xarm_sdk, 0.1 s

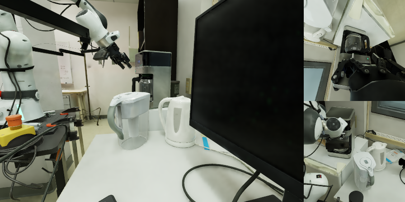R 515 49 264, 63 30 -71, -43 90 1, 70. Camera 364 -817 221, 34 92 -19, 94 -34 0
arm.set_servo_cartesian([515.0, 49.3, 264.2, 179.6, 44.6, -155.1])
arm.set_gripper_position(680)

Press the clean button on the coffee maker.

arm.set_servo_cartesian([496.0, 47.3, 267.0, 180.2, 44.9, -154.6])
arm.set_gripper_position(681)
